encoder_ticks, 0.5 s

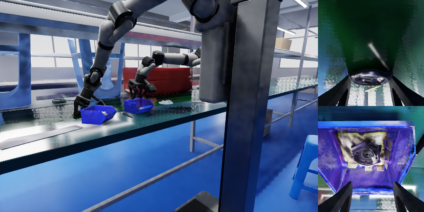R joints -32 4 -71 -97 -78 -18 -84, 360 179 83, 34 5 -94, -11 99 1, 52. L joints -50 43 -74 -55 -41 5 -45, 484 454 16, 19 45 -87, -92 40 0, 49. Camera -455 676 237, 76 -61 -21, -62 -78 0
1678,2094,1240,950,1157,1843,1088,52,1481,2535,1204,1421,1578,2106,1540,49

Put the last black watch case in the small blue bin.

1706,2201,1267,818,1181,2175,981,73,1392,2621,1128,1263,1630,2140,1495,39
